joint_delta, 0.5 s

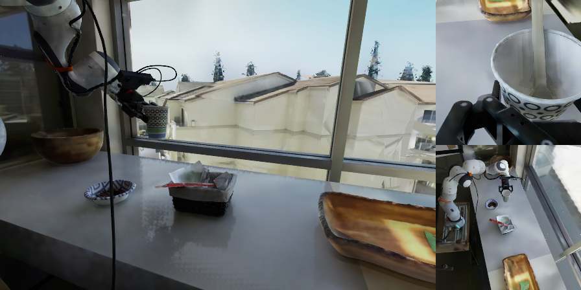R joints 35 22 -1 -98 -50 78 -47, 540 105 256, 0 -88 -47, -100 0 0, 78. Camera -7 -470 343, 84 49 -23, 51 -86 1

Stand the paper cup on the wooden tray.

R428521476513460586476499
